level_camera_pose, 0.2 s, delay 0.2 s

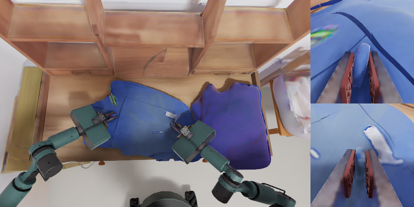R 106 737 92, -56 58 60, 73 0 68, 9. L -147 733 132, 66 58 48, 58 1 -82, 11. Base. Camera 788, 3 97 24, 100 -3 0
R526684273444558560573500568009 L463683283566558548558501418011 B500500500

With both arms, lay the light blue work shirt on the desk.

R528685273445558560573500568063 L465684283565558548559500419064
